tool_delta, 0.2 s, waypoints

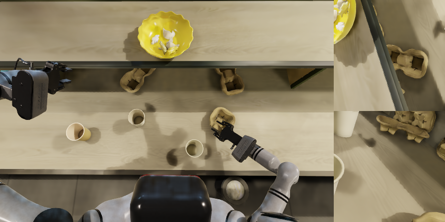R 229 821 171, -55 55 62, 54 -33 77, 38. L -308 482 258, 22 81 55, -31 59 -75, 31. Camera 858, -1 96 29, 100 1 0

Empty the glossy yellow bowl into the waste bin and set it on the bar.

R500500500500500500501 L500500500500500500501
